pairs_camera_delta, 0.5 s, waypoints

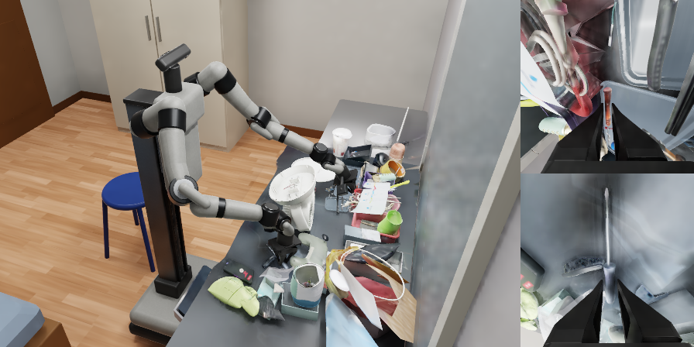R 80 312 1505, -6 87 48, 85 -20 48, 22. L 409 77 1844, 53 72 45, -80 26 54, 12. Camera 1123, 0 -83 -56

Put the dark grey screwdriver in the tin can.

R: position x=+0 y=+0 z=+0 rotation rx=+0.0 ry=-0.1 rz=+0.1 grip=-12 | L: position x=-2 y=+3 z=+3 rotation rx=-0.1 ry=-0.1 rz=+0.3 grip=-12
